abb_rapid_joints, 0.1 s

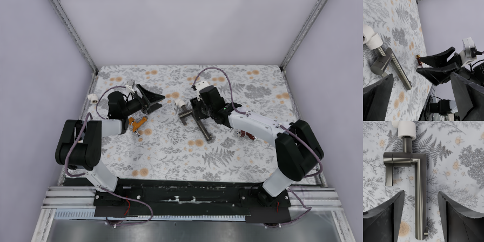R joints 36 97 65 -10 8 7, 367 -48 111, 66 34 -67, 45 -89 0, 50. L joints -3 99 40 50 48 -65, 388 138 161, 61 -78 -9, -19 -26 95, 85. Camera -108 17 853, 49 2 -87, 1 -100 -2
T_ROB_R: MoveAbsJ [36.0,96.5,64.5,-10.3,8.3,6.8], vmax, fine, tool0;
T_ROB_R: g_MoveTo 50.1;
T_ROB_L: MoveAbsJ [-2.9,98.7,40.3,49.5,48.4,-64.7], vmax, fine, tool0;
T_ROB_L: g_MoveTo 84.7;

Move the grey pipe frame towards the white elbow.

T_ROB_R: MoveAbsJ [36.4,95.4,65.5,-10.5,8.6,7.5], vmax, fine, tool0;
T_ROB_R: g_MoveTo 49.9;
T_ROB_L: g_MoveTo 84.9;
